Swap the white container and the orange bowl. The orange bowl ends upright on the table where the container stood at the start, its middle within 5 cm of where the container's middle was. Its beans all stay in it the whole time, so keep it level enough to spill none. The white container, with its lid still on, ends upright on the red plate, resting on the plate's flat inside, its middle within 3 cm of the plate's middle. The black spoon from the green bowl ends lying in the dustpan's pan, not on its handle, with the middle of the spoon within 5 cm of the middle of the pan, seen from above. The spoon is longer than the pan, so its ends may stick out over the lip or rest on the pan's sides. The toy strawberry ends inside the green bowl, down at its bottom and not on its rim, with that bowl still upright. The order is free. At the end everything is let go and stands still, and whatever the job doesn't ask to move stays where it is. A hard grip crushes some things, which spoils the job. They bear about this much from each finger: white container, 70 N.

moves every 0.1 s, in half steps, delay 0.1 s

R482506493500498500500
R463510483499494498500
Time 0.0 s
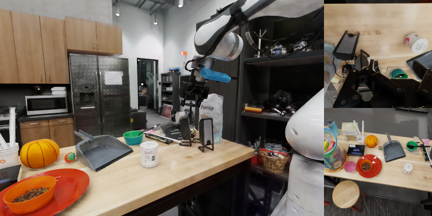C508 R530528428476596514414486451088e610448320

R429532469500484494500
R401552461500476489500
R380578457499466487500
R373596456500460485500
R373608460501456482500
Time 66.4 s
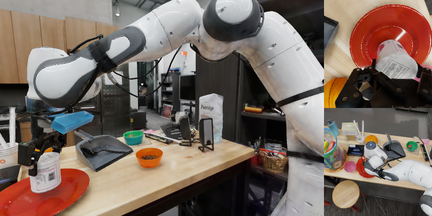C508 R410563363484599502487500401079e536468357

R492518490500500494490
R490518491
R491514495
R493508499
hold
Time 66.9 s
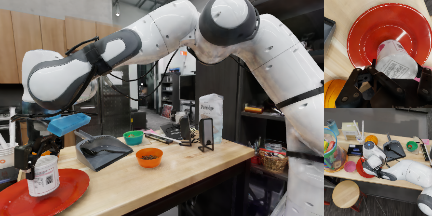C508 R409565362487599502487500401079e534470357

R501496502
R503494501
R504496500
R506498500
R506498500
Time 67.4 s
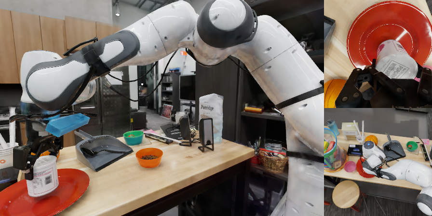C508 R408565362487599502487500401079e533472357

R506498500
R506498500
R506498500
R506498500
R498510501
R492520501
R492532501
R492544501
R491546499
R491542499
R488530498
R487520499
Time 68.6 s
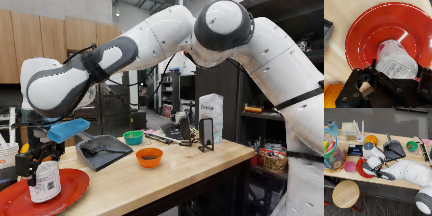C508 R409570363489599502487500401079e532473358

R487512499
R485510500500500506490
R488510498500500504514
R493508499499500503509
R496506500498500501509
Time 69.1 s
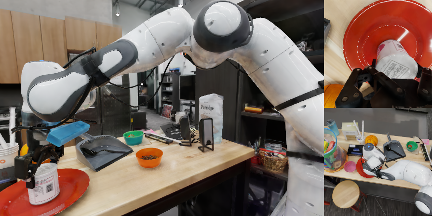C508 R408572362487599502487500401083e531474358

hold
hold
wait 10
R502480499
R506460498
R516422496
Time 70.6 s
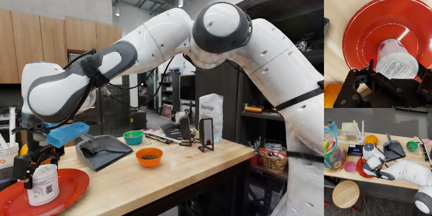C508 R407572363486599502487500401088e532474358

R528390495
R542372491
R550366490
R551392492500496496500
R548422491500496496500
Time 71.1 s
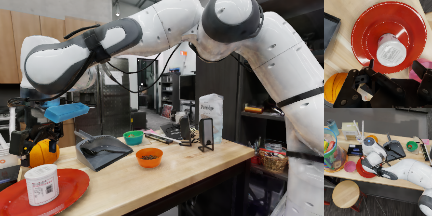C508 R408553363485599501486499401088e536468356

R540460492500496496500
R534486494500496496500
R532500493500496494500
R530502494500496494500
R528500495500496496500
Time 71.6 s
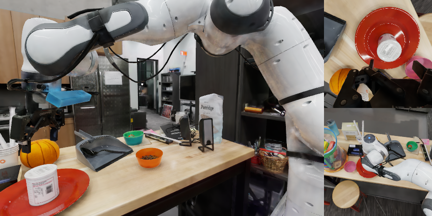C508 R410546362485599502486500401088e539465355

R526498495
R524496496
R520494496
R514494498
R508496499
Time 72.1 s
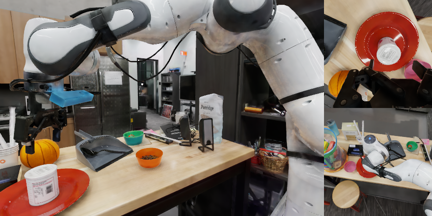C508 R413546362486599501488500401088e541464355

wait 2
R496504500
R494502500
R494502500
R494502500
R494502500
R494502500
R494502500
R494502500
R494502500
R494502500
R494502500
R494502500
R494500500
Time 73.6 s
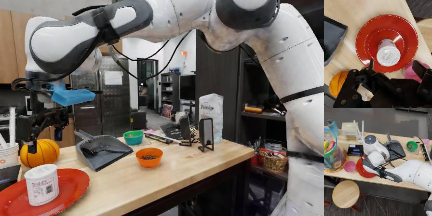C508 R415546362487599502488500401088e542463355

R494498500
R494498500
R494498500
R496500500
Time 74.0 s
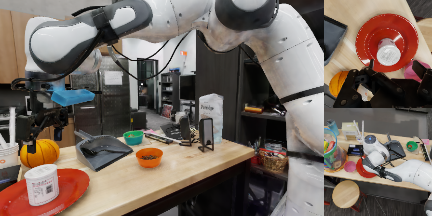C508 R414546362487599502488500401088e542463355

done
